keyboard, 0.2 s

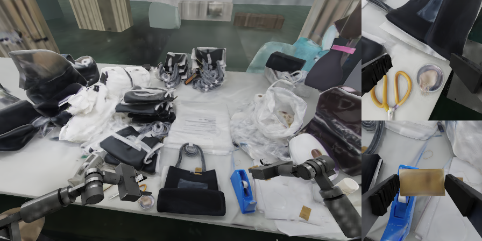R 400 804 492, -18 82 54, 96 2 29, 62. L -174 846 421, 56 79 24, 39 0 -92, 84. Base. Camera 966, 0 68 73, 100 0 0

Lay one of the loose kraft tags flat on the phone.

R> a25 s16 i1 q15 x6 L> d44 r4 s6 i1 e2 l3
